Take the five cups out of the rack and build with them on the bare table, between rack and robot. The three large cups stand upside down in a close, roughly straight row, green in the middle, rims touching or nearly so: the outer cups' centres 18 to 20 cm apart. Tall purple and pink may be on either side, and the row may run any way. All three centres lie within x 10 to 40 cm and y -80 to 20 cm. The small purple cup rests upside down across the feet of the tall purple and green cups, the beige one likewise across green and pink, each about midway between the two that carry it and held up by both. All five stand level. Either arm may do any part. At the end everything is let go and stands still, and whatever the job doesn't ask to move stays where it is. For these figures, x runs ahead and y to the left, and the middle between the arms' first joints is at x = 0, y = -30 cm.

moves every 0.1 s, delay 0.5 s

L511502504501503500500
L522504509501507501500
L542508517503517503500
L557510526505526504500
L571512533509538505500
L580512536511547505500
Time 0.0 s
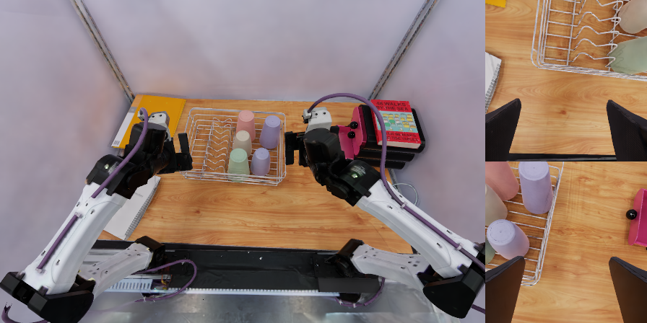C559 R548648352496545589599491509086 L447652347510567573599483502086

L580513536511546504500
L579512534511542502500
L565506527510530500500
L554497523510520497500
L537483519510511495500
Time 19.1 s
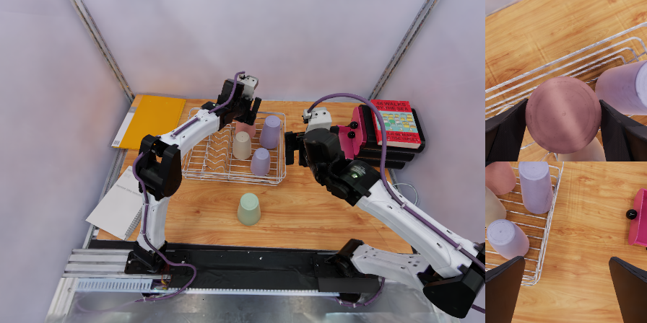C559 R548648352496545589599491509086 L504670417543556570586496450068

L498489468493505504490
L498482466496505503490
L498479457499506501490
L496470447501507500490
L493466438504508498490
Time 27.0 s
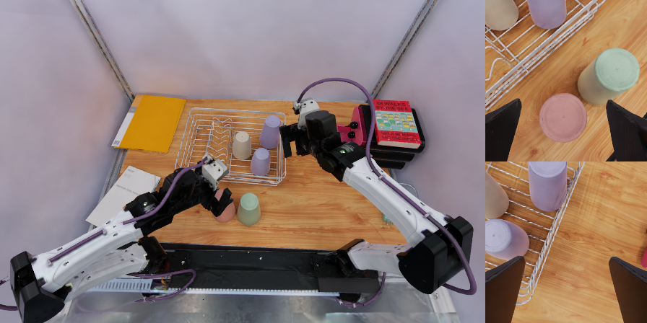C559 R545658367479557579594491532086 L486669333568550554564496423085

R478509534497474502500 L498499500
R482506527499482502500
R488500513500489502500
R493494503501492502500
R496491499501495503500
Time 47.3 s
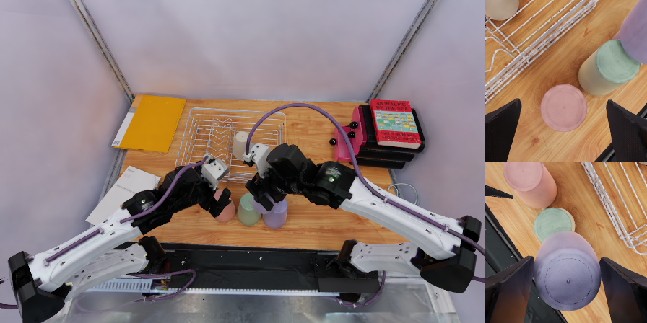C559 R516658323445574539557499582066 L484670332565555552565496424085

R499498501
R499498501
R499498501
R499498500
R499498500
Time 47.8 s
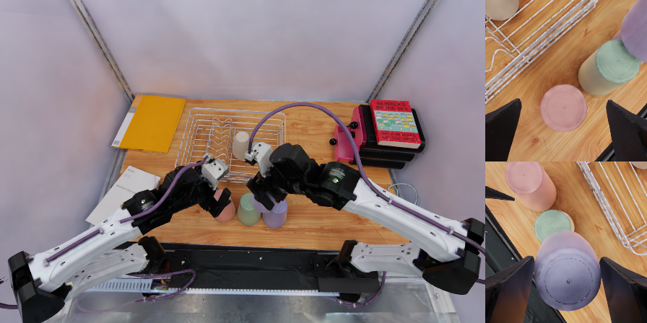C559 R516656323444572540557498582066 L484670332565555552565496424085

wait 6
R500506501
R501511502
R501515502
R501519501
R502521499
R503519498
R502514499
R502511499
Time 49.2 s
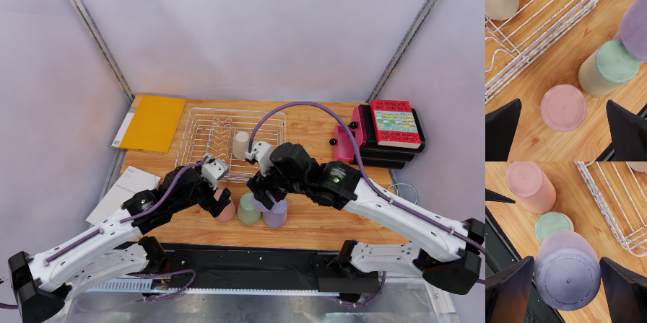C559 R516655323443571541557498582066 L484670332565555552565496424085

R503508499
R503508498
R504509498
R504509498
R504507498
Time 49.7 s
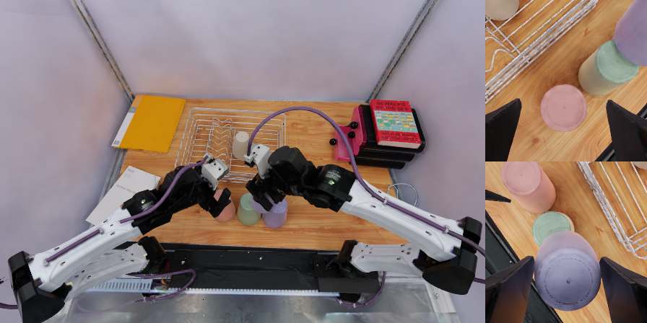C559 R515659323443572541557498582066 L484670332565555552565496424085

R502503499
hold
hold
hold
hold
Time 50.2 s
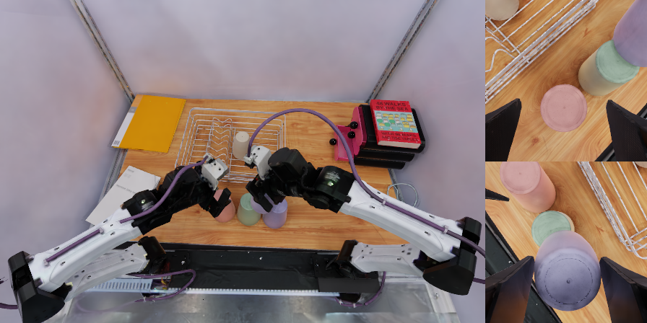C559 R516661323444572541557498582066 L484670332565555552565496424085

R500500500500500500520
R500501500500500500520
R500500500500500500518
hold
hold
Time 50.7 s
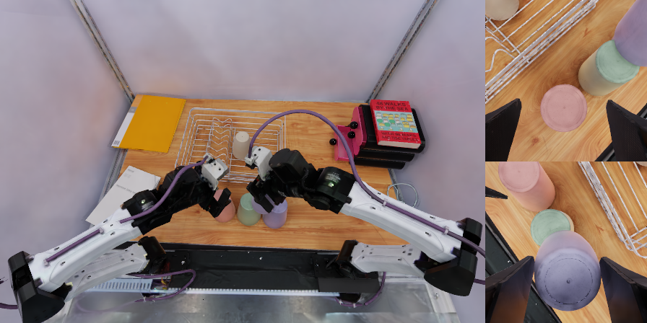C559 R516661323444572541557498582066 L484670332565555552565496424085

hold
hold
hold
hold
hold
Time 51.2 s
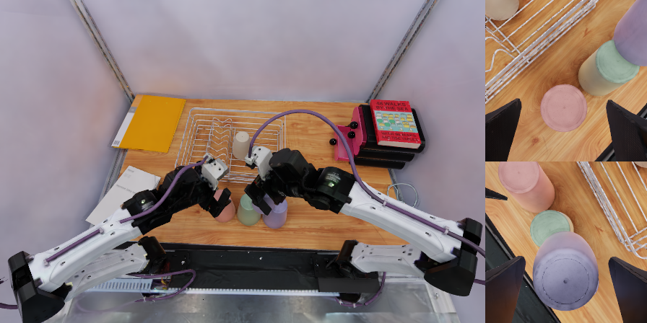C559 R516661323443571541557498582085 L484670332565555552565496424085

hold
R501491499 L503499510
R502482499 L505498521499499500500
R503465499499500499500 L510496541498496501500
R503450500 L515489559499493500500
R511453504499503499500 L520487573499490500500
R521468506498506497500 L521487579499489500500
R539487510496513496500 L521488583499488501500
R549495514496518496500 L520490585499486501500
R548494514497517498500 L517493580499487501500
R542491511499513500500 L513496574499488501500
R525493504499507500500 L506498558499491501500
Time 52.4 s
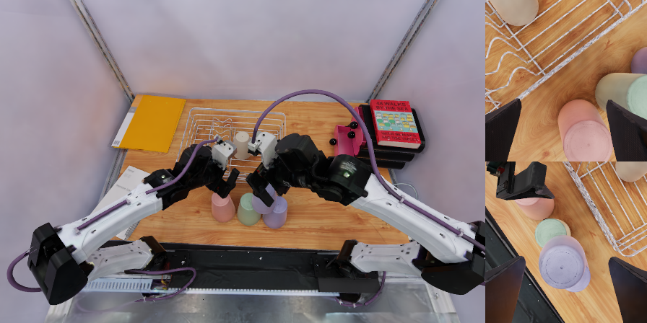C559 R517646325442568544559498581085 L487673349556563554572496431085

R511497500499503500500 L502499544498493501500
R501499497 L497501524498496501500
R499499497 L494500511498497501500
R499499497 L492501503498497501500
R499499497 L492500502498498501500
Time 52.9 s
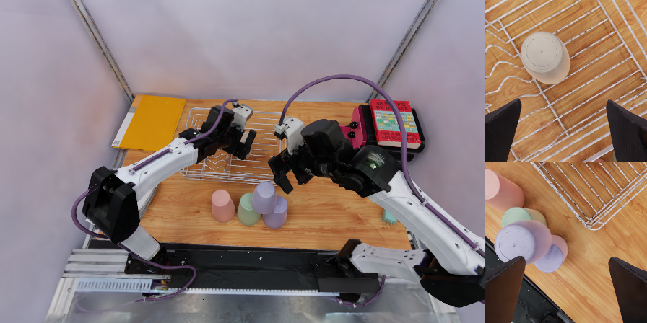C559 R533643331453571553574498568085 L497671380547565559580496441085

R499499497 L492500503
R498498498 L493499503
R498497499 L494499503
R498497500 L496500502
R498497501 L498501500
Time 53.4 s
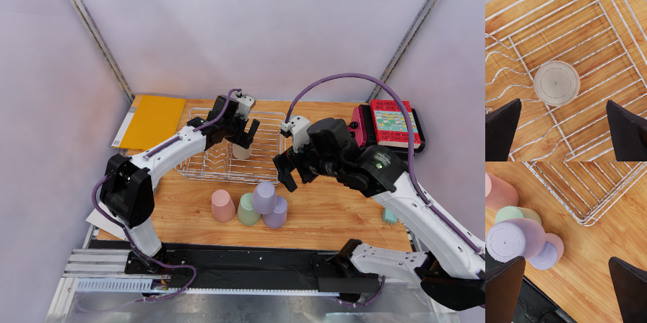C559 R535643331455571554575498566085 L499671388545566560582496443085

R499499501
hold
hold
hold
L502507504
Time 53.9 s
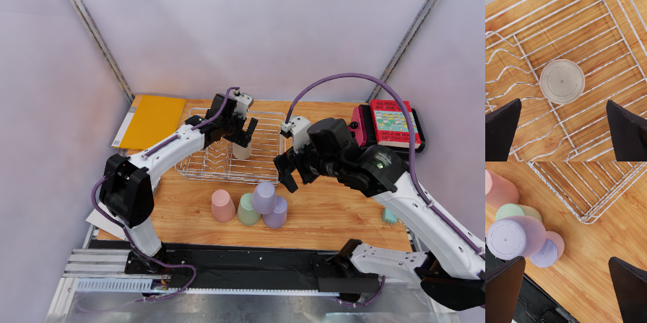C559 R535643330455572553575498566085 L497671388544566560583496444085

L503514507
L505524512
L507529515502500499500
L508531516503500498500
L508533515503500498500
L507530511
L506526509
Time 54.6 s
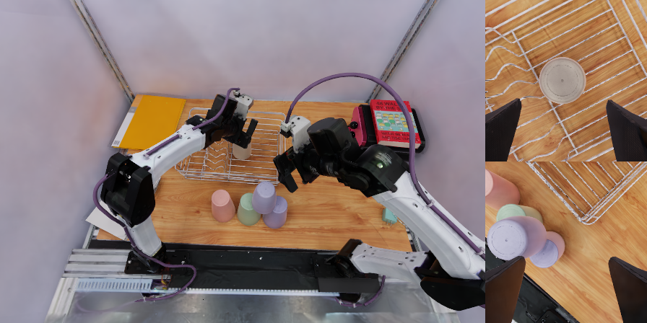C559 R535642330455572553575498566085 L497674389543568559583496444085

L504516505
L502508503
L501504502
L501504500
L500505499
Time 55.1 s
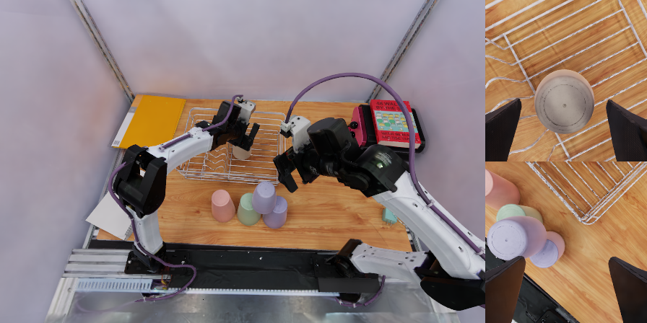C559 R535642331455572553575498566085 L499685393543568560583496445085

L499506498
L499505498
L500502499
L501498501
L501497501
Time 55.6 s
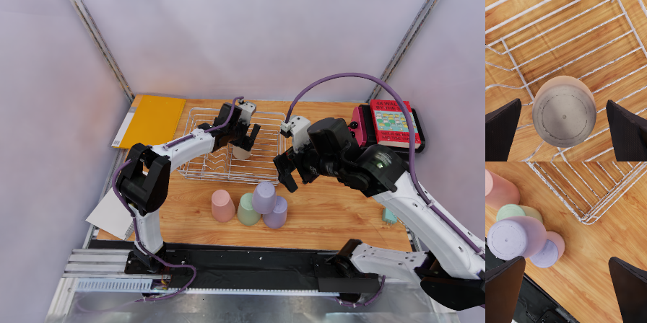C559 R535642331455572553575498566085 L500687395543566561583496445085

hold
hold
hold
L500499500499500501460
L500499500499500501460
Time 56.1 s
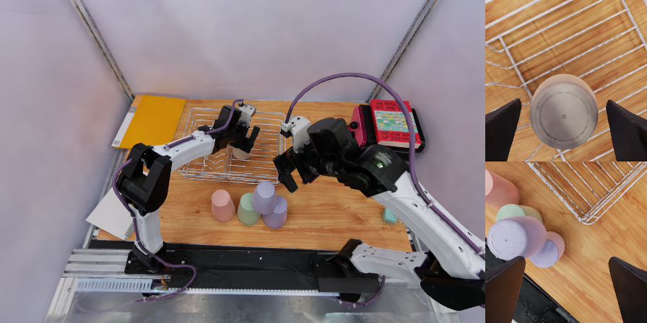C559 R535642331455572553575498566085 L500688395544566561583496445085

L500499499499500501471
L500499500499500501479
L500499499499500501479
L500499499499501500479
L500488499
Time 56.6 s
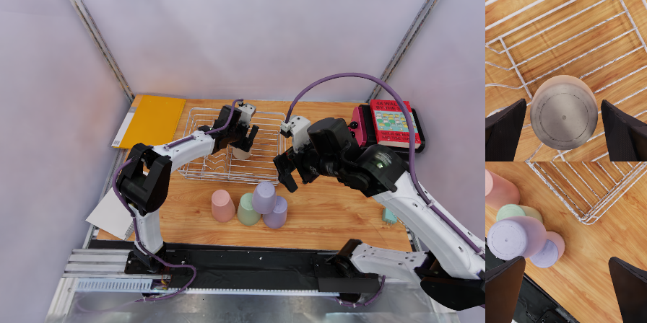C559 R535642331455572553575498566085 L500688395544566561583496445071

L500477499499500501490
L499454498499500501490
L498435498499500501490
L498420494499503500490
L496414489499505500490
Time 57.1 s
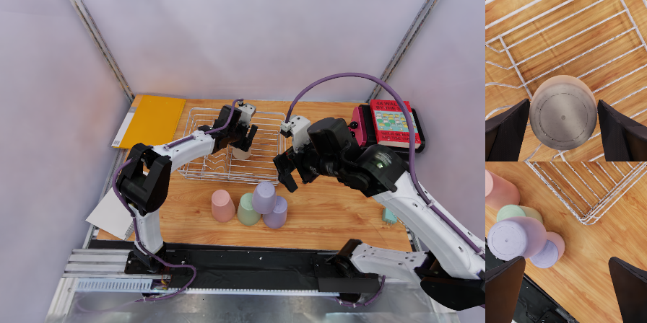C559 R535642331454571553575498566085 L500688394543567561583496445067

L494424480499507500490
L494436472499509500490
L493456461499510501490
L494465455499511500490
L495471438501514499490
